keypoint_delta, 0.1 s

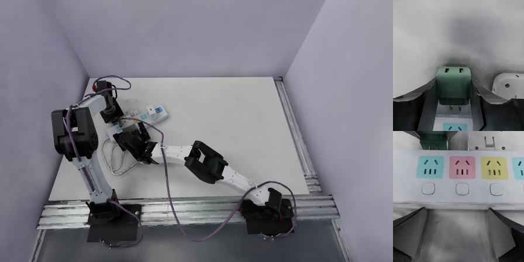R -301 838 468, -48 36 80, 85 -2 53, 87. L -404 836 563, -28 88 39, 84 2 54, 41. Camera 857, 1 86 51, 100 -2 0

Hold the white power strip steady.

R500499500495499498503500503 L504495499465498479534500524
